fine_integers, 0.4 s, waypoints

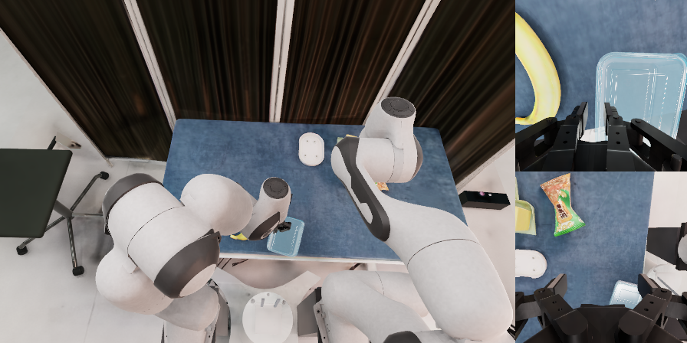R 336 -258 318, 1 -1 -100, -100 1 -1, 85. L 254 -15 77, -1 -1 -100, -27 -96 1, 21. Camera -108 41 1160, 48 0 -88, 1 -100 1
33634,-25842,31830,-22063,22356,-295,8490,25353,-1459,7731,31045,-4269,-120,2068

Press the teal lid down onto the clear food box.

33631,-25842,31827,-22063,22357,-293,8489,25169,-1347,9375,31005,-4333,-97,2061
